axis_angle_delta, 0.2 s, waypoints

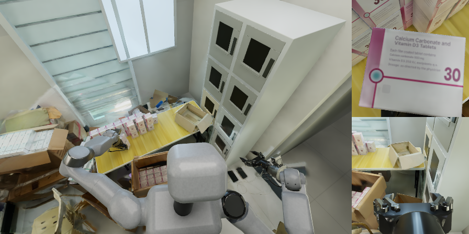R 300 -445 264, 74 32 -60, 40 -92 0, 88. L 542 427 21, 20 -4 -98, -22 -98 0, 41. Camera -119 21 1212, 63 -3 -77, -8 -100 -2

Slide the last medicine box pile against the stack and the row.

left position: 2.3 -1.1 0.1; rotation: 0.00 0.00 1.00 10.0; gripper: 4.0
